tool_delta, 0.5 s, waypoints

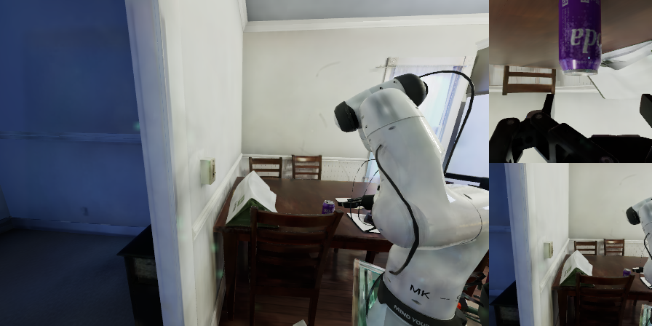R 560 407 844, -45 41 79, -87 -1 -49, 88. Camera 570, 0 22 98, 100 -2 0

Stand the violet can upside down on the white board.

R564482530504500500501
